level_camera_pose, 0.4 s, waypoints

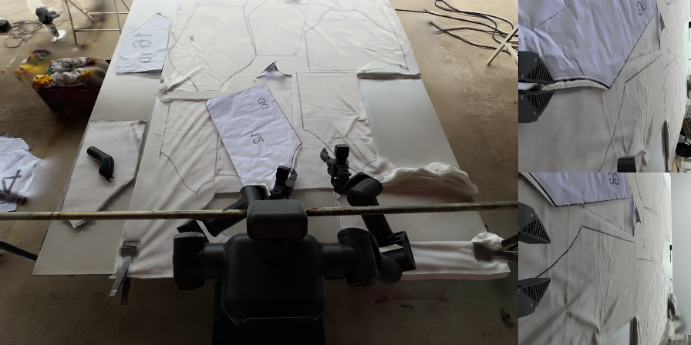R 319 1084 753, -2 47 88, 100 0 2, 43. L 142 1146 680, 29 50 81, 94 -2 -33, 9. Camera 1166, 0 86 51, 100 0 0
R580771438498547588600500502043 L535787420529550581594498467009

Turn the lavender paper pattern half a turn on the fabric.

R580771438498547588600500502044 L512783410561550562571500430000
